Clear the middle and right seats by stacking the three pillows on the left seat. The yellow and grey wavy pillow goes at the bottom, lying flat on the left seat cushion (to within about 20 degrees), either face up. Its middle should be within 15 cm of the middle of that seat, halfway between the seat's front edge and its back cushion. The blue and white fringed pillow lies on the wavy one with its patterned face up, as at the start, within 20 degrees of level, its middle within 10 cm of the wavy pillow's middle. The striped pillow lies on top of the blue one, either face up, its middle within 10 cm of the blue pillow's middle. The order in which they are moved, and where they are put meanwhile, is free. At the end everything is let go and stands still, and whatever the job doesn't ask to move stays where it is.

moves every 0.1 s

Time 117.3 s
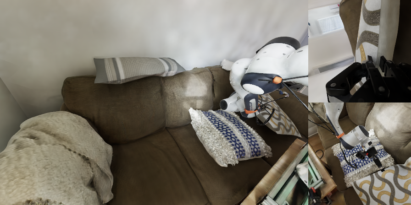C535 R704639447594520528474595519019e603536365

R496496497
R497497498
R498499499
hold
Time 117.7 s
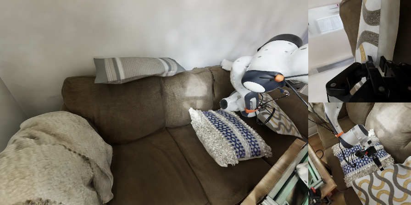C535 R703638446594521528474595517019e603534364

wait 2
R501501501
R501501502
R501501502
R505477500496499505490
R508454498491498509490
R512432495487498515490
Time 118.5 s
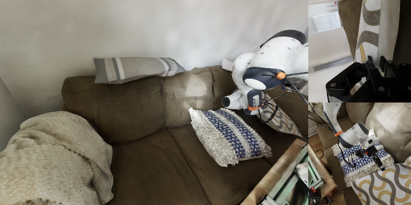C535 R704635447593524529471595513019e603531364

R513418490484499518490
R512416485483499522490
R509420483482499525490
R502425482482498526490
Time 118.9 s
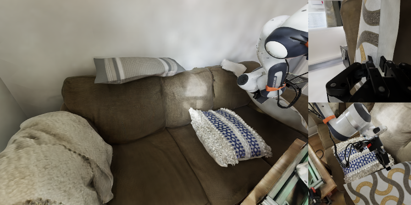C535 R710610447588541526459591497019e611503361

R497426483483497526490
R483426482487496524490
R471424479490496521490
R460424476492496519490
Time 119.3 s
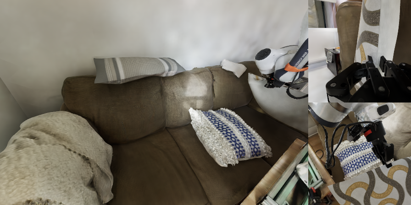C535 R711587440578560519443580480019e636472345

R452425474493495518490
R449426476494495520490
R458444488499496520490
R458438492501496524490e624496433
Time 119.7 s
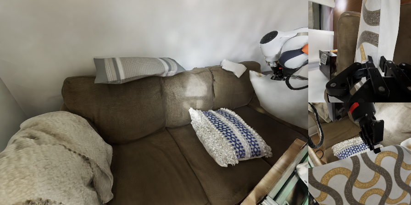C535 R703573430576563512442576470019e658460328

R460429493502495525490e612506434
R463418487500495522490
R475434491500497516490
R486454497502498510490
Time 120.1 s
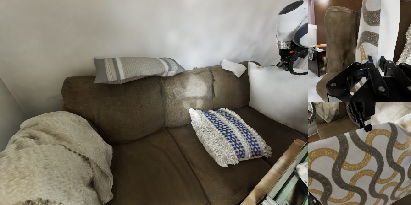C535 R692557425562578513429562465019e686462311

R494472504503499505490
R497481508502500502490
R497484509
R497484510
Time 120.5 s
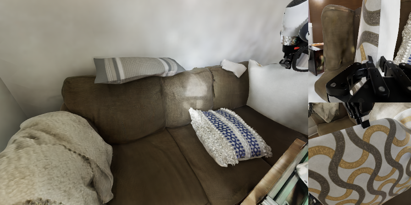C535 R691554424558581514427558465019e692463308

R498485510
R500487509
R501492507
R502496504
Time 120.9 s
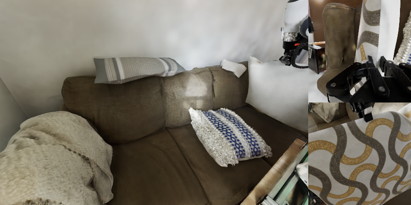C535 R690550426557581515427559466019e690463308

hold
hold
hold
hold
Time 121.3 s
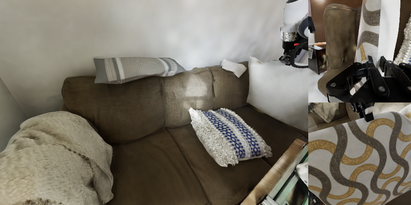C535 R690550427558580515427559466019e689462308

hold
hold
R486497494501497501490
R473493487502495501490
R461491481502493501490
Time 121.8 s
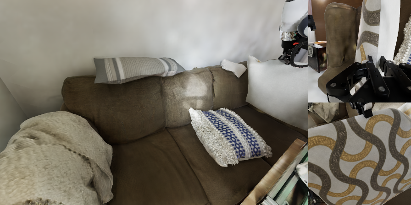C535 R687548426559579516429560464019e689462308

R466494480502494502490
R466495478502494502490
R466495476502494503490
R462493473503493503490
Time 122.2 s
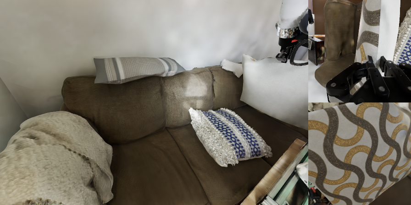C535 R677546422558579520431560459019e691463305

R468495477503494503490
R466495476503494503490e516508485
R464495476503494503490e515508486
R460494474503493502490
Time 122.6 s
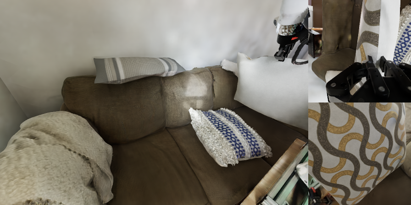C535 R667543417555580525434560455019e693464302

R468495478503495502490
R468495477504495502490
R465494476504494502490
R460493474504493502490
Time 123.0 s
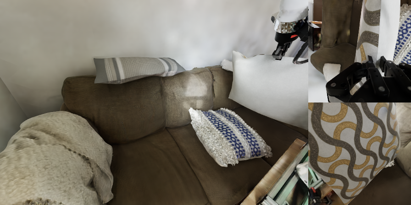C535 R655540411553579531438561450019e694464300

R467495478503495503490
R466494478503495503490
R466493477503494503490
R461492475503493502490
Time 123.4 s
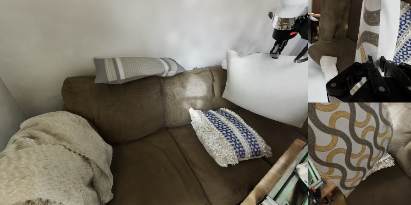C535 R644537406550579535441561446019e694465300

R469494478503495502490e507504497
R468494478503495502490e506503498
R467493478503495502490
R463492477504494502490
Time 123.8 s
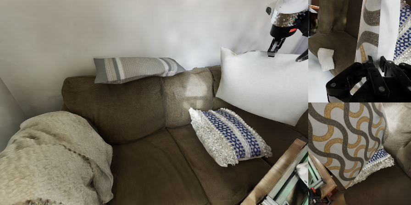C535 R633534401547579539445561443019e693465299

R470493481503495502490
R468495481503494502490
R466496481503494502490
R461496479503492502490
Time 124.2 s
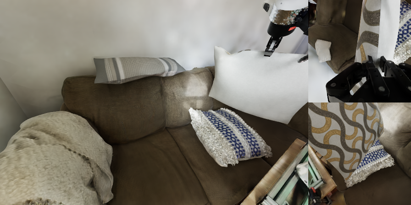C535 R623533395543579544450561439019e693464300

R468497483503494502490
R466501484502493502490
R463506484502492502490
R457509483502490502490e487494506
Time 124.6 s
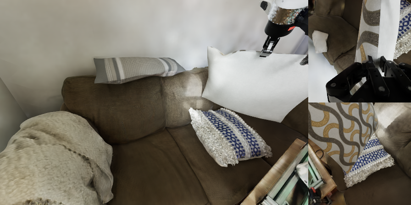C535 R615533390539579548455562436019e692464302

R463508487502492502490e488495504
R461510487502491502490
R460512487501490502490
R456513485501488503490
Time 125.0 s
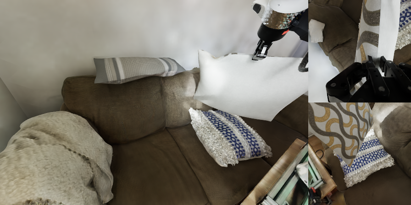C535 R602535385534578552463562431019e688462303

R463511487501491503490
R463510486501490503490
R461510485501490503490
R456511484501488503490
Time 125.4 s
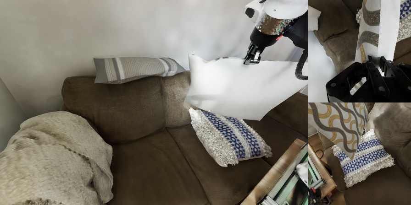C535 R592539380528578556471562427019e684461305

R463509487501490503490
R462509486500490503490
R460509486500489503490
R455510484500488503490
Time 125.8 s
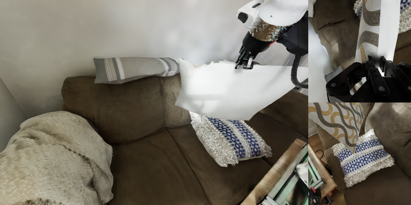C535 R581542375521579558478562424019e679459306

R462507487500490502490
R461507487500489502490
R459508487500488502490
R455509485500487502490e476496500
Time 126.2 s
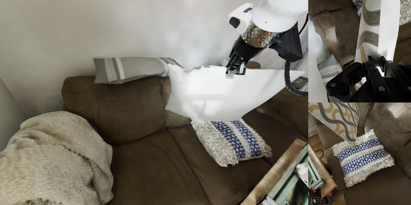C535 R570546370514579560487561422019e673458307

R463506489501490502490e480497500
R462506488501489502490
R461507489501489502490
R456508488500487502490
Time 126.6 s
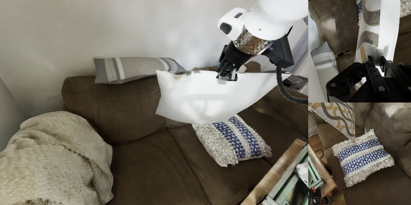C535 R559549365507579561495561421019e666457307

R464505491501489502490
R462508493501490502490
R460511494502490502490
R455514494502490503490
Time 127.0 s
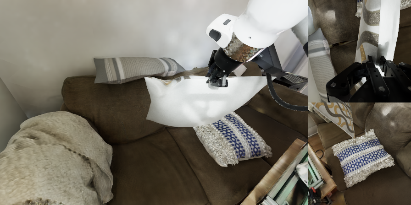C535 R549553361501580560503560420019e659457308

R463511496502492503490
R463515498501493503490
R462518501501494503490
R460521502501495504490
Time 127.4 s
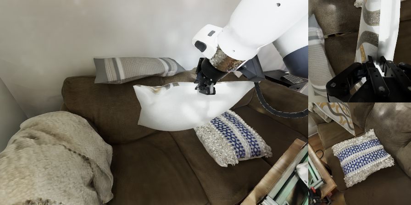C535 R539559359497580560509560420019e649458309

R466518503502496504490
R468516504502497505490
R472513505502498505490
R475510505501499505490
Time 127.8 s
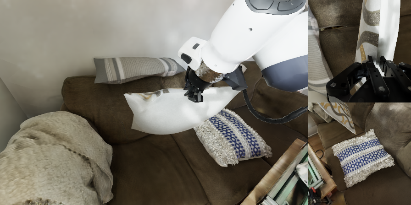C535 R531566359494580560513560421019e640460310

R478507505501499505490
R481505505501500505490
R484503506502500506490
R487502506502500506490
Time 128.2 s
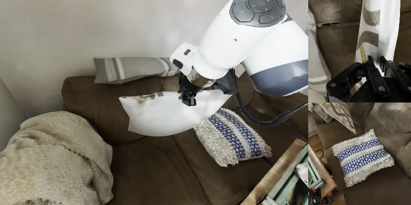C535 R526569359493580560514560421019e635461311

R488501505501500506490
R489501505501500505490
R489500506501500505490
R491499506501501505490
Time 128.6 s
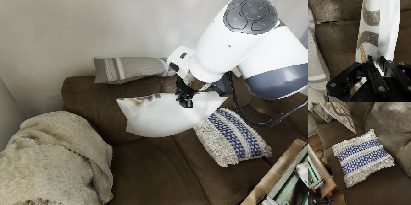C535 R524571359492580560514560421019e633462311

R493497506501501505490
R495495506501501505490
R497494506501501505490
R497494506501501505490
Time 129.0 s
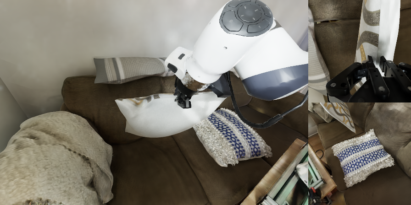C535 R523572359492580560514560421019e631462311

R498494506501501505490
R499495505501501504490
R500496502501500503490
R502497499
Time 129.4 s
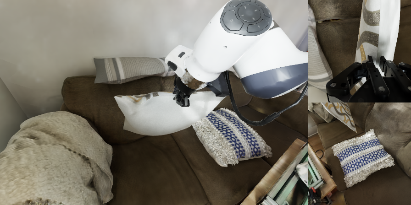C535 R522571361490579560512561422019e631462311

R502497498
R502497499
R502497499
R502496500
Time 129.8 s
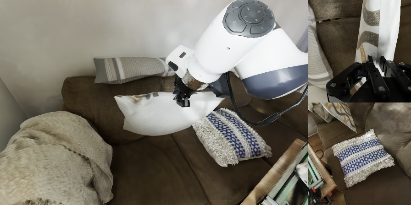C535 R522571360489579560511561422019e632462311

R502497500
R502499499
R502501499
R502502499
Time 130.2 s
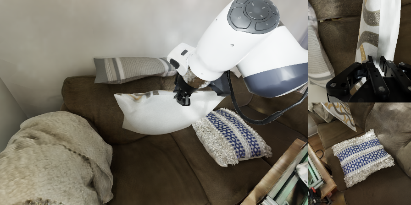C535 R522570361488579561510562422019e633462311

R502503499
R502503499
R501502499
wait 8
R491511494500500501490
R483523488501499502490
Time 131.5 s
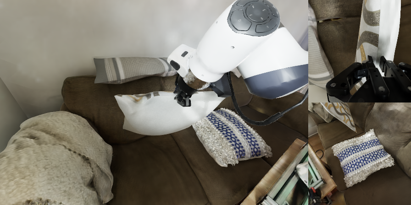C535 R522571360489579561511562422019e632462311

R479528485501498503490
R470535488501498504490
R463538493501497504490
R461534498501498503490
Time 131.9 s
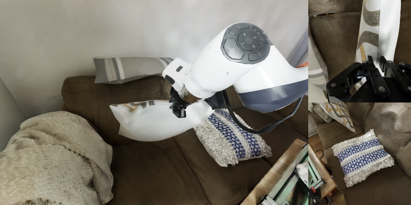C535 R517580355486578560512562422019e626465311

R461537503501498503490
R461540506
R462544507
R468537508
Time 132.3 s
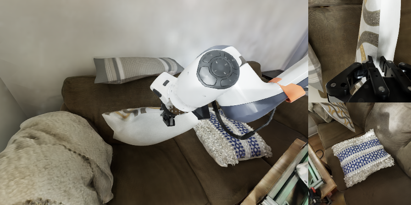C535 R510588355484578560513562423019e616470312

R475539500502500502490
R481540492504501503490
R485543485505501503490
R488534487504501503490
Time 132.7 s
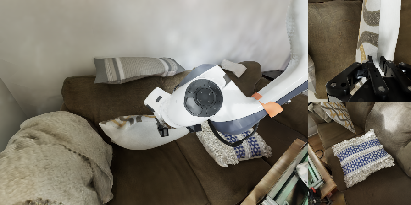C535 R505600352483577562513564424019e607476311

R494530481505501502490
R499525477507502502490
R503524472509502503490
R504520477508503502490
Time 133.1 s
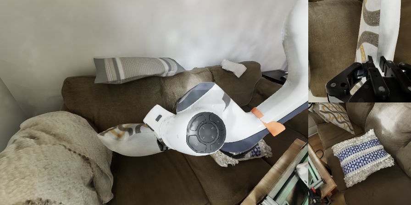C535 R506607344482573566512568427019e603480307

R505524475508502502490
R506528473508502502490
R507532470509502502490
R506531473507501502490
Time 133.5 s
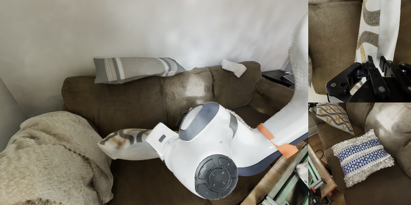C535 R508612336482568571509573433019e600483301

R506532475507501501490
R505530479506501501490
R505529482505501500490
R505527484504501500490
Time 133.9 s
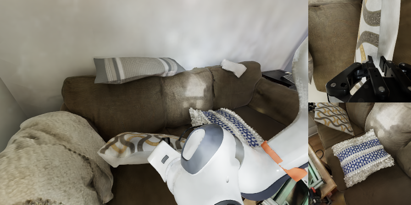C535 R509617330482563575507577437019e598487296

R505526486503501500490
R505524488503500500490
R505524489
R505523490502500499490
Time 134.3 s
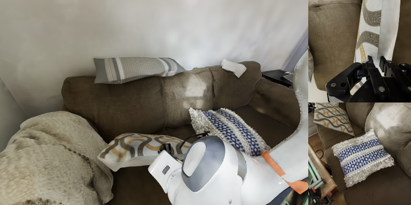C535 R509620327481561577507579439019e596489294

R505522490
R506522491502501500490
R506520492
R505518494
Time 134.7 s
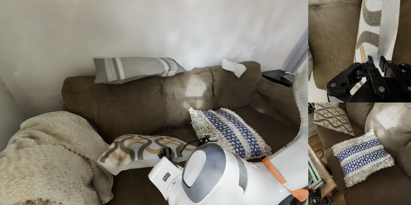C535 R510622325481560578508580441019e595491292

R505516496
R505515498
R505514498
R505514498
R505514499
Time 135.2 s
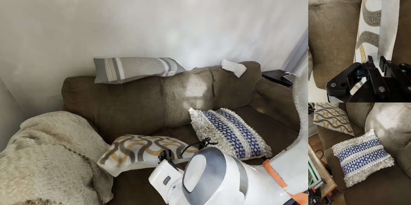C535 R510623324481559578507580441019e595492292

R504512500
R504510503
R504508504
R504507505
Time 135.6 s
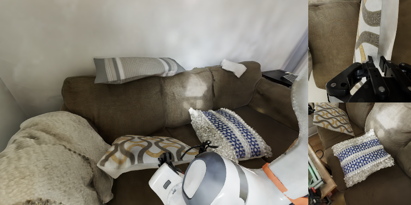C535 R510624323481559579507581441019e594493291

R504506505
R504506506
R507516496502502499490
R510526486505503500490
R513536476507503500490
R513534478506503500490
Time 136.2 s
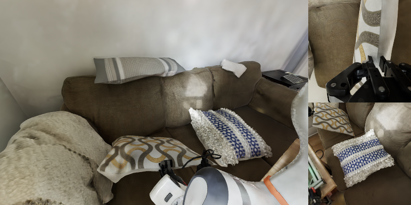C535 R511628318481554582504584446019e592498287

R513537478506503500490
R513540477506503499490
R513544474506504499490
R512539479504504498490
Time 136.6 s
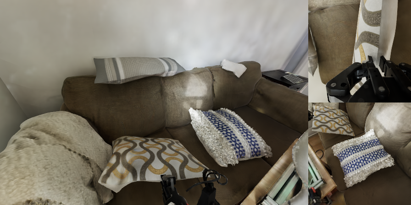C535 R513636311480546587502589454019e589508280

R512543478503504498490
R512545478503504498490
R511549476504505499490
R510543481502505499490
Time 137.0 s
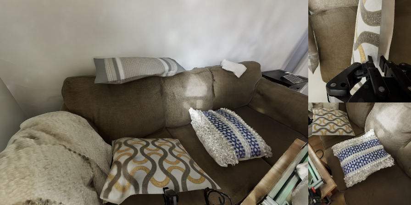C535 R516646304481539590501592461019e588520273

R508546481502505499490
R505545482501504499490
R503545483500503498490
R503540485499502497490
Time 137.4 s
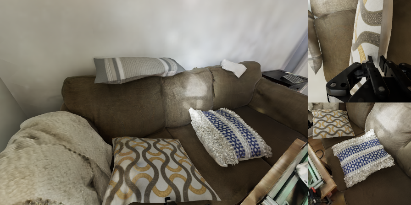C535 R517653300482533593496594466019e588530269

R502539486497501496490
R501538487496501495490
R501534489496502495490
R502531491496502495490
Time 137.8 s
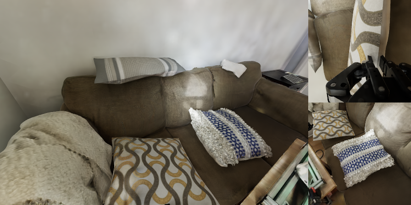C535 R518659297481530594496595469020e588540266

R502529492495502495490
R502528493495502495490
R502527494495502495490
R502527494495502495490
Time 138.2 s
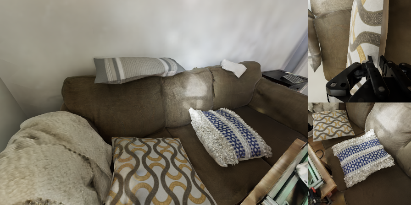C535 R518662295482529594495595470020e589544265

R502526494495502495490
R502524495494502495490
R503522497494502495490
R503520498493502495490
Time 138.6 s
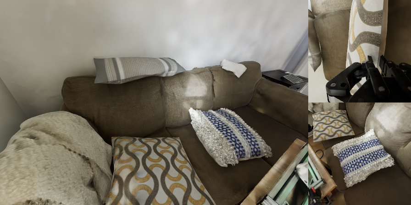C535 R518664294482528594495595471020e590547265

R503519498493502495490
R503519498493502495490
R502519498493502495490
R502519498493502495490
R502519498493502495490
R502519498493502495539
R502519498493502495539
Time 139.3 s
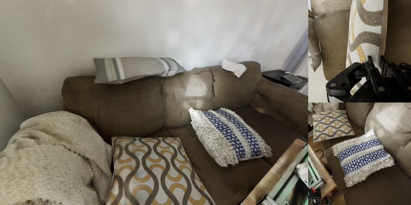C535 R518664294482529594495595470024e590547265

R503519498493502495538
R503515500495502495529
R503510501496502495519
R503505502498501496510
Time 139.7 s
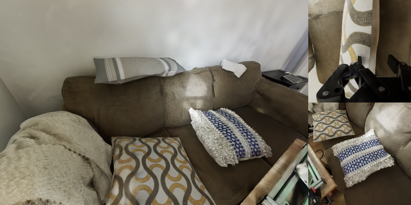C535 R518668293484534593497594465058e589549266

R502501502
R502500502
R502500502
R502500502
